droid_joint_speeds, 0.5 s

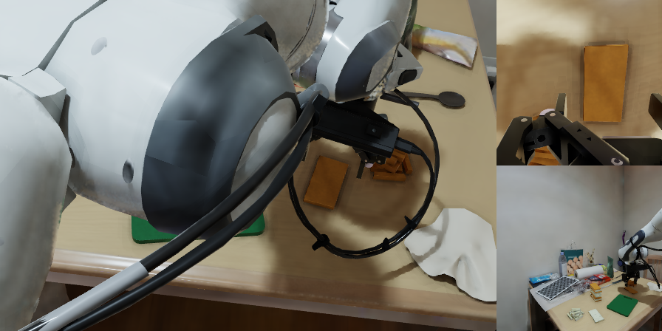R joints -22 51 -6 -80 6 131 -14, 652 -332 45, 1 -1 -100, 26 96 -1, 82. Camera 22 -199 743, 66 -1 -75, 7 -99 8

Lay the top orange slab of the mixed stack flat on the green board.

[0.14, -0.12, 0.00, -0.07, -0.01, -0.06, 0.14, 0.07]
